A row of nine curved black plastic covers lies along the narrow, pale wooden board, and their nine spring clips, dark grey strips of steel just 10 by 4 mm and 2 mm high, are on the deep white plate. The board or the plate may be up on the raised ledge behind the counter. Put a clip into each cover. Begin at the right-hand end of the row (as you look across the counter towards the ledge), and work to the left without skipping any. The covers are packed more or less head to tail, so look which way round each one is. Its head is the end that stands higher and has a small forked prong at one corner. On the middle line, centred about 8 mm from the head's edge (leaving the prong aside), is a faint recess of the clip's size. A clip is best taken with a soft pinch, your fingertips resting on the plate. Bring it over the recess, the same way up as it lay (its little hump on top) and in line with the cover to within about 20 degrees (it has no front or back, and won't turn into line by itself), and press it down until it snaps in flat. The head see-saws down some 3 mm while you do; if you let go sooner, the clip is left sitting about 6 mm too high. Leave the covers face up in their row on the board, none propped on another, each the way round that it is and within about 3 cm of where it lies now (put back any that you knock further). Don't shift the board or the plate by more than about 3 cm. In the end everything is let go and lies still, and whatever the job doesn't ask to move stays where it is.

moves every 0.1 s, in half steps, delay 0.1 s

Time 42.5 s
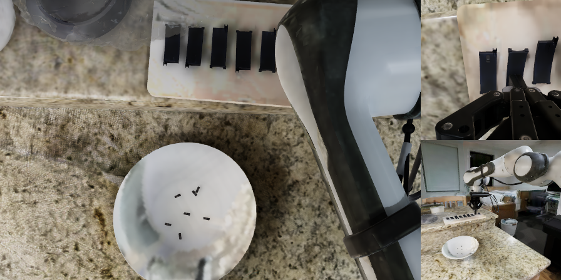C583 R543666301500600500401500513002e556589181

R500516483
R501520480
R500500500500500500498
hold
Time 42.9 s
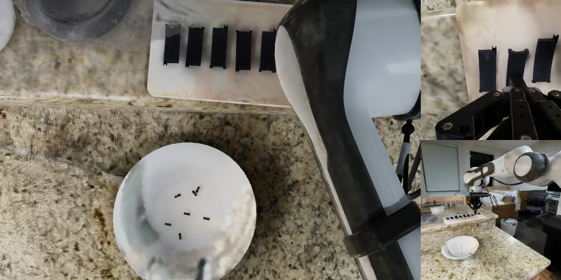C583 R543666301500600501401500513002e556589181

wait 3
R500498500
R500494500
R500494500500500500514
R501492497500500500506
R496480493500500500513
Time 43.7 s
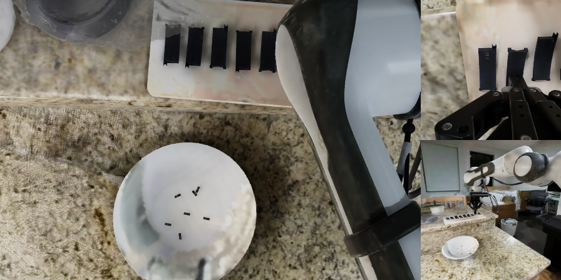C583 R543665301500600501401500513008e556589181

R492466488
R466450465498508501507
R444438439497518499500
R411444401494532499500
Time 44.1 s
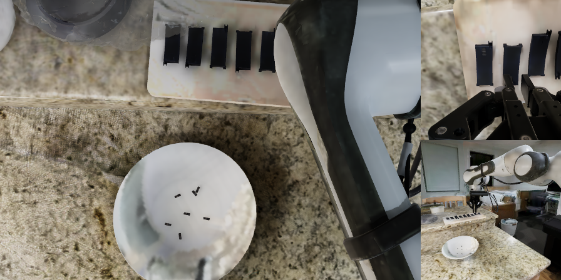C583 R541662302499600503401499514016e555587180

R389454368494544499500
R372478343494554499500
R367498329496562501500
R372524321496568501500
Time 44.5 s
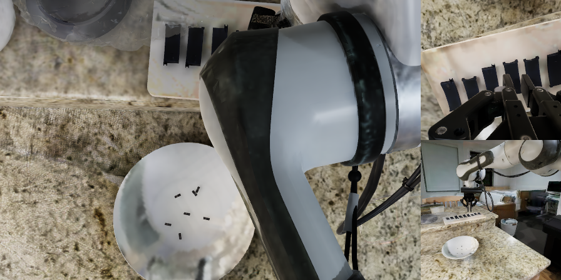C583 R527657293500600502404499529016e551578173

R380542320496572501500
R394562330497574502500
R404576340497576502500
R423592361498572501500
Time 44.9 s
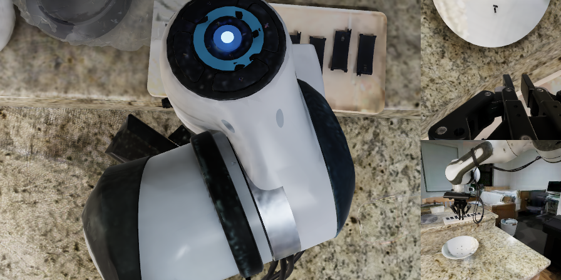C583 R504661272501600501418500557016e545567162

R437600378498570501500
R460602406499562503500
R479600427499554503500
R498586451498540501500
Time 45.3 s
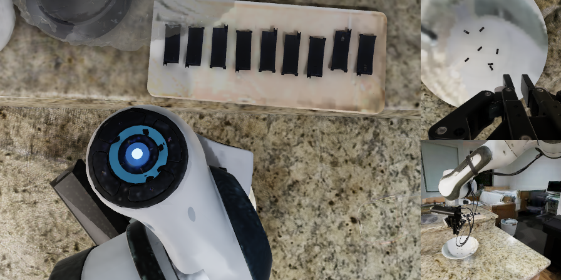C583 R489678255500600500442500581016e540564158

R504574466498530501500
R507554478500520500500
R507536486500514500500
R508526487500510500500
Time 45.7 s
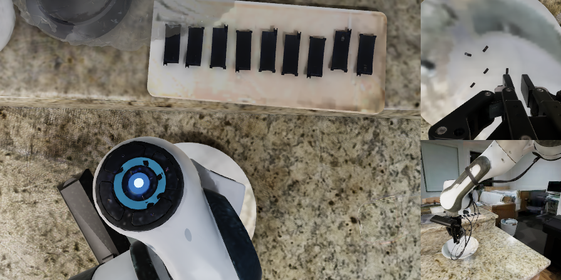C583 R488689251500600499451501587016e538566159

R508520487500508500500
R508518487500508500500
R508520487500508500500
R508520487500508500500
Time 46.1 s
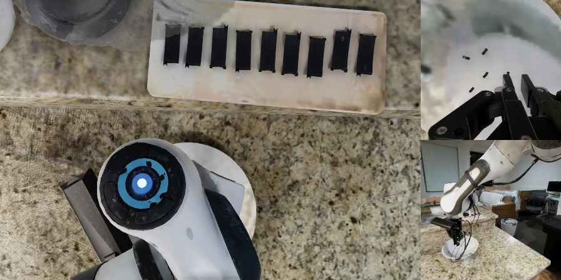C583 R488692251500600499452501588016e538567160

R510518486500508500500
R510518486500508500500
R509516484500508500500
R509514484502508499500
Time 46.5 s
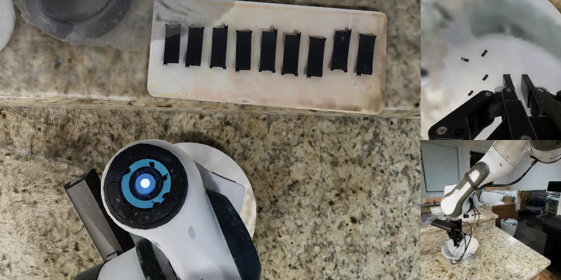C583 R488694251500600499452500588016e537568161

R507512486502508499500
R510508486502508499500
R510506486499508498500
R511504488499508498500
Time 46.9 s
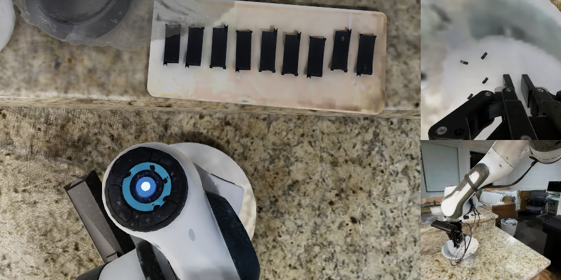C583 R488696251499600500452500588016e537568161

R511504488499508498500
R510502486499508498500
R508502487
R504500488
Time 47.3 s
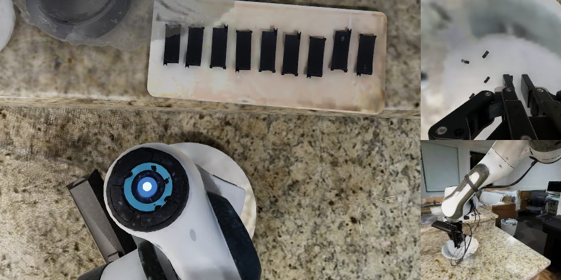C583 R489696251500600500454500589016e537568161

R502496492
R501494494
R501492494
R501492497
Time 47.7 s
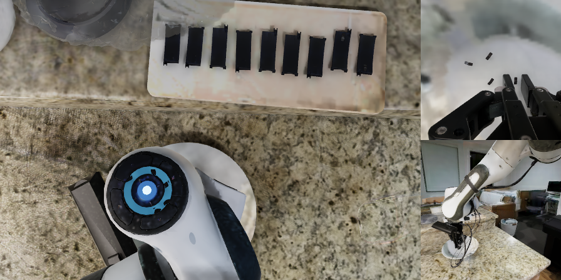C583 R489697250500600499455501590016e536568161

R501494497
hold
hold
hold
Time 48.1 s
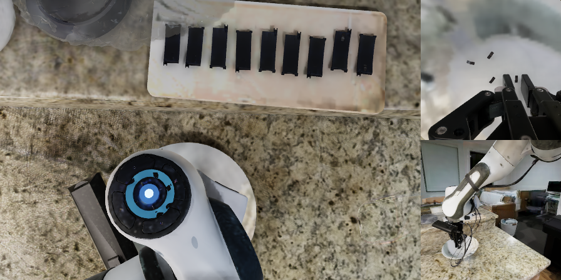C583 R489696250500600499456501590016e537567160

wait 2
R496506505500496500500
R496512508
R494518509500494500500
R494518509
R494522509
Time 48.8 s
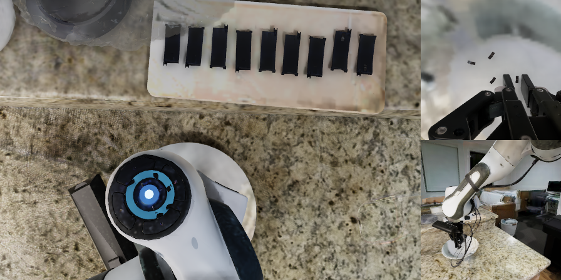C583 R489696249500600499455501589016e537567160

R496524508
R496524508
R497524509
R497520509
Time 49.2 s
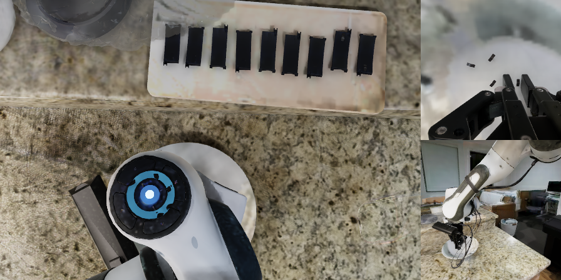C583 R489697249500600499454501589016e537568161

R497518509
R498518508
R498518508
R498518508
R500500500
hold
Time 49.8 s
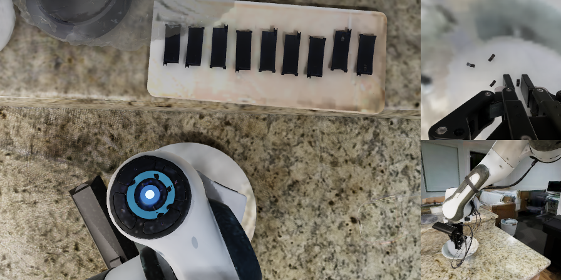C583 R489698249500600499454501589016e536568161

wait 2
R500500500500500500485
R500502500500500500485
R500502500500500500487
hold
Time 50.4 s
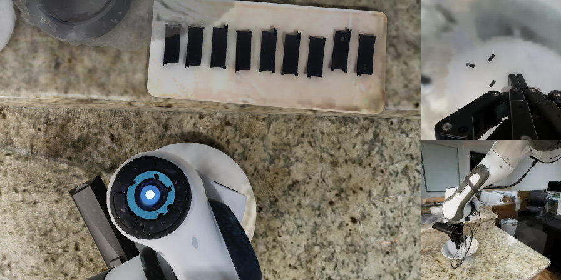C583 R489698249500600499454500589002e536568161

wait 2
R502484499
R503466501
R510428508500488500498
R516388513500478500498
R539352529497462499498
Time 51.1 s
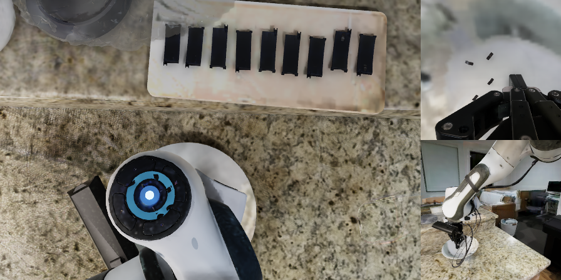C583 R489697250500600500453500588002e537568160

R560330542497452499498
R583332562496440501498
R600344577496434501498
R612370591493430500498
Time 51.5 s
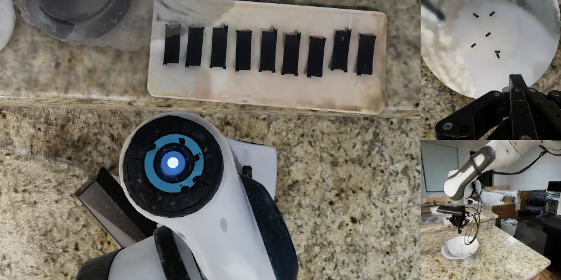C583 R496676257501600502434499575002e541562155

R616392600493426500498
R613420602494428502498
R607440608492430503498
R594464603492438503498
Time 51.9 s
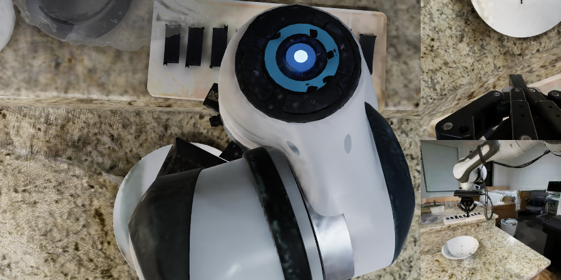C583 R517657272502600503409500541002e548563158

R586478599492444503498
R567494585494460502498
R557502573495472503498
R536504550496484501498
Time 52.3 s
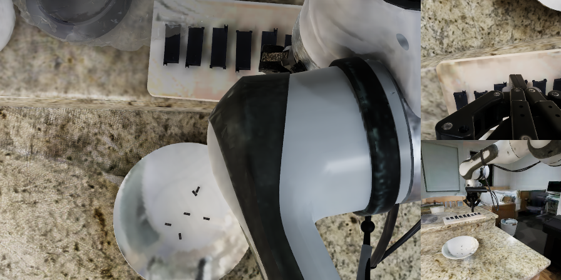C583 R530655285501600502401501516002e551570166

R522504533496492501498
R512502518
R507500510
R508500504
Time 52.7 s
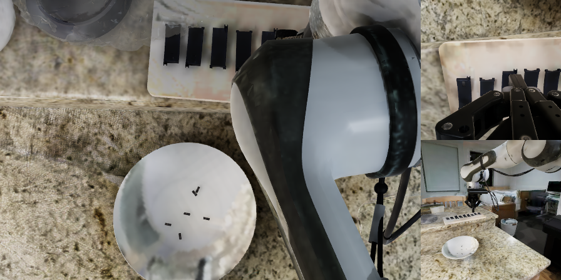C583 R533659290500600501401500510002e552575171

R508500502
R509500503
R509500503
R509500503
